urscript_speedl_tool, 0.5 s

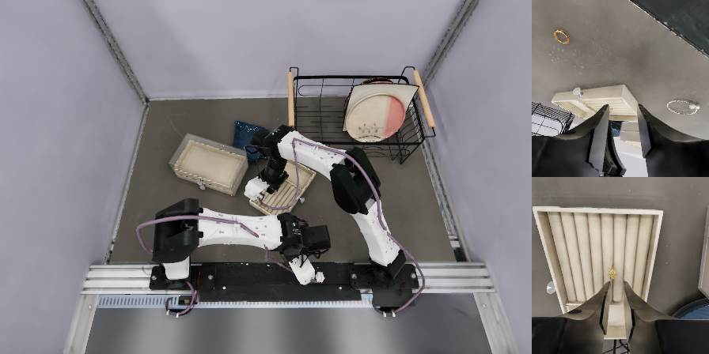R -4 888 445, -22 93 -29, -82 -2 57, 17. L 40 865 271, 10 97 22, -87 20 -46, 37. Camera 946, -3 88 48, 100 3 0

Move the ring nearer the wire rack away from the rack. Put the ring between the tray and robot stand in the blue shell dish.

speedl(in_tool([-0.016, -0.043, -0.063, -0.26, 0.03, 0.35]), a=5) # right
rq_move(194) # right
speedl(in_tool([0.025, -0.061, 0.010, 0.00, 0.24, -0.64]), a=5) # left
rq_move(146) # left
